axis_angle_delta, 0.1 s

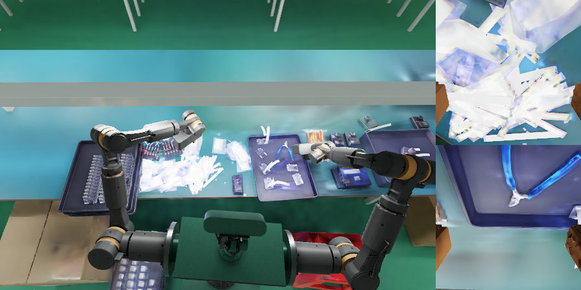R 527 -358 151, 48 8 -87, -17 99 -1, 58. L 494 214 175, 9 11 -99, 71 -71 -1, 58. Camera -92 40 1170, 51 2 -86, 6 -100 1

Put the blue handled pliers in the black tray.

done
